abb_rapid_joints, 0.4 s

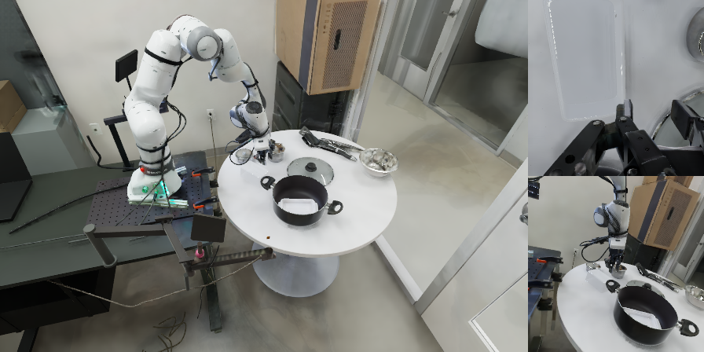R joints 16 29 5 -136 74 180 2, 484 111 109, 21 15 -97, 80 55 26, 41. Camera 214 -983 1022, 17 72 -67, 97 -22 0
MoveAbsJ [15.7,29.4,5.4,-136.1,74.4,179.7,2.1], vmax, fine, tool0;
g_MoveTo 41.2;

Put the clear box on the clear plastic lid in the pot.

MoveAbsJ [9.3,28.0,14.0,-138.8,88.8,183.6,-13.2], vmax, fine, tool0;
g_MoveTo 81.6;
